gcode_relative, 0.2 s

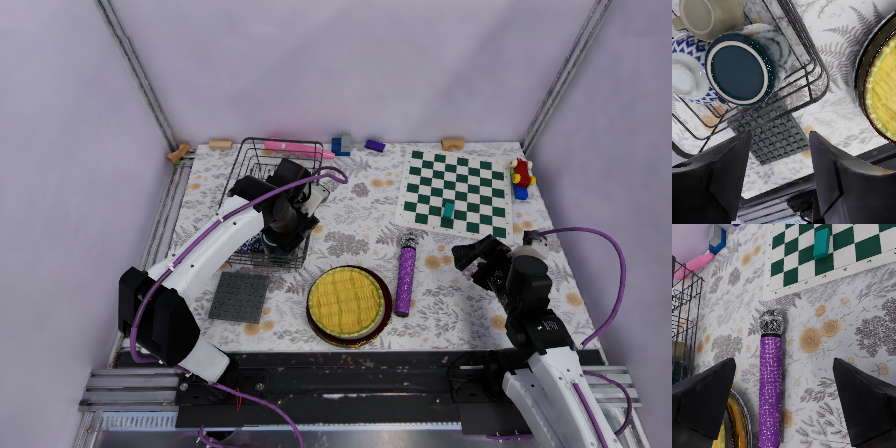R 247 -260 158, 94 7 -34, -16 -79 -59, 86. L 282 171 177, 37 -9 -92, -63 -76 -18, 50. Camera -185 50 917, 57 0 -82, -1 -100 0

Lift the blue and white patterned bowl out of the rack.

T2 G91 G1 X15.6 Y16.8 Z0.9 A-0.3 B0.5 C2.4 S52.2
